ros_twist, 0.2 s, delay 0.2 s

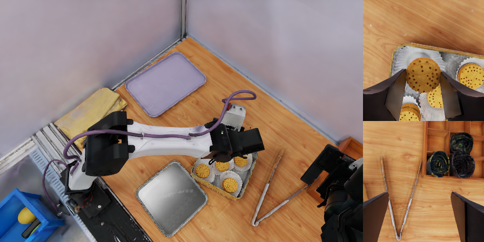R 468 -196 273, 82 -7 -57, 5 -98 19, 86. L 431 80 76, 58 28 -77, 44 -90 1, 47. Camera 156 2 764, 31 30 -90, 71 -71 0

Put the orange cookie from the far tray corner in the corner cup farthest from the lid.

right_twist: {linear: {x: 0.000, y: 0.000, z: 0.000}, angular: {x: 0.00, y: 0.00, z: 0.00}}
right_gripper: {position: 0.086}
left_twist: {linear: {x: 0.000, y: 0.000, z: 0.002}, angular: {x: -0.01, y: -0.02, z: 0.00}}
left_gripper: {position: 0.036}
